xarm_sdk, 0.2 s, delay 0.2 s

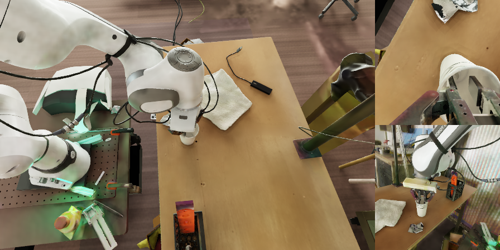R 458 60 175, 0 0 -100, 81 58 0, 24. Camera 448 -244 825, 2 45 -89, 100 -6 -1
arm.set_servo_cartesian([457.6, 60.0, 175.2, -180.0, -0.2, 125.8])
arm.set_gripper_position(234)

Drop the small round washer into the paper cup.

arm.set_servo_cartesian([460.0, 59.7, 176.0, -180.0, -0.3, 125.9])
